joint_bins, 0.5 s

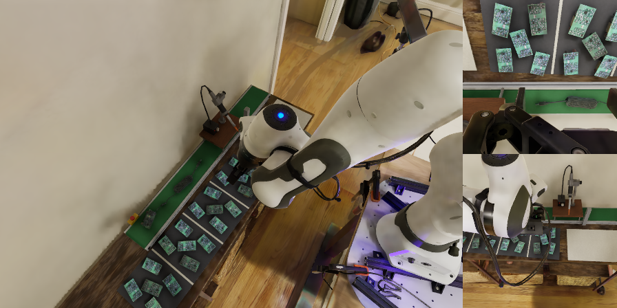R joints 48 15 -32 -147 28 175 -7, 499 80 230, 26 -1 -97, 4 100 0, 87. Camera 311 430 993, 27 -43 -86, -85 -53 0

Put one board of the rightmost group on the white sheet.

89 173 162 168 152 124 124 165
